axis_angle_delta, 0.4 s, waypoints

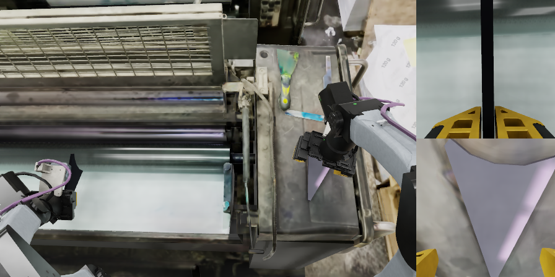R 315 -196 43, 1 12 -99, -29 -95 -12, 79. L 229 430 14, 50 4 -86, -1 -100 -5, 7. Camera -5 -6 854, 43 9 -90, 4 -100 -8

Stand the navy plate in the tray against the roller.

right position: 1.5 -1.2 -1.3; rotation: -0.80 -0.39 -0.44 3.7; gripper: 8.0
left position: -0.5 -0.4 -3.2; rotation: -0.78 -0.57 0.25 1.5; gripper: 0.0
